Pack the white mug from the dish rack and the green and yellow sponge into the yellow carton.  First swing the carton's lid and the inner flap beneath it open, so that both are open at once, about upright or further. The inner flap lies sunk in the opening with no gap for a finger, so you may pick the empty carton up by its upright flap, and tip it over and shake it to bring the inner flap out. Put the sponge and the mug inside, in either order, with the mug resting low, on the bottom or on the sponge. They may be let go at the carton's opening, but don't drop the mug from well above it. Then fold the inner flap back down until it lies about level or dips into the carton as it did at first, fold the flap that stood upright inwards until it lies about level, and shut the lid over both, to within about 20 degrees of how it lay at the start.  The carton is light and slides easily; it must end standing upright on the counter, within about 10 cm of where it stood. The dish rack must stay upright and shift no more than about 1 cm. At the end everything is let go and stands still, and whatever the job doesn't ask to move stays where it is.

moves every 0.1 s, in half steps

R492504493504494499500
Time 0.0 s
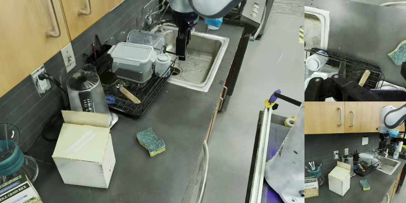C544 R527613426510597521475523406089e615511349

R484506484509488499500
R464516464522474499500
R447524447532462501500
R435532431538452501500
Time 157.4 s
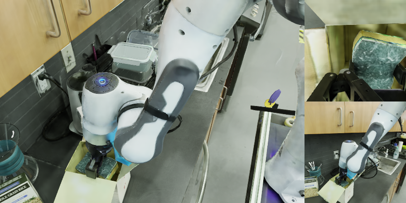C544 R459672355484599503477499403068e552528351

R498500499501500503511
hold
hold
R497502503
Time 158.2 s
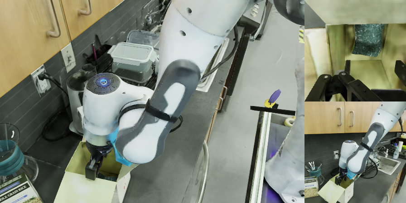C544 R459672355483599504477500403074e553528350

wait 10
R499494502
R499486502
R500454500502500507500
R502424501502500511500
R512388502505500517500
R527364503504500518500
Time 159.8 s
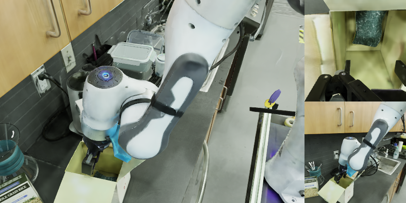C544 R457663356477597506477501403074e558524350

R546364525502502518509
R562372545501504515509
R576398580500506511512
R584420604500506506505
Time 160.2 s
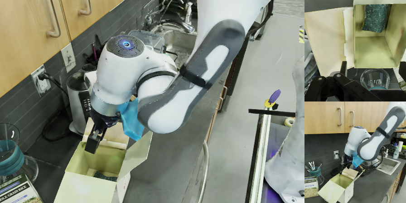C544 R462646364469595509474501403087e572516354

R587440620499508504500
R588452629
R587464632498502499500
R587472632499502497500
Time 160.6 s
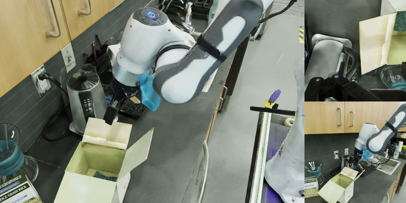C544 R472640385469594511469501405089e584513359

R586478630
R584482627495500496500
R583482625495500496500
R581484624495500496500
